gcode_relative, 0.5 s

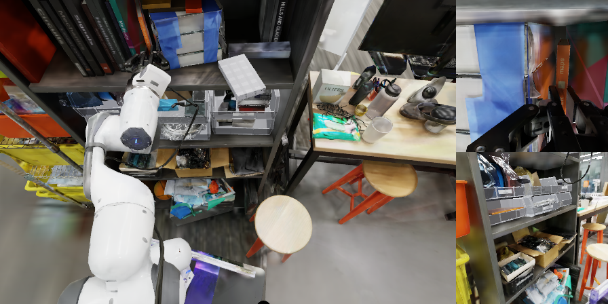R 559 142 585, 94 33 -5, -33 95 3, 13. Camera 13 -248 1055, 48 12 -87, 25 -97 0

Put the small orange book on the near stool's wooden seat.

G91 G1 X-104.2 Y-40.8 Z23.0 A-0.7 B1.7 C-0.2 S0.0
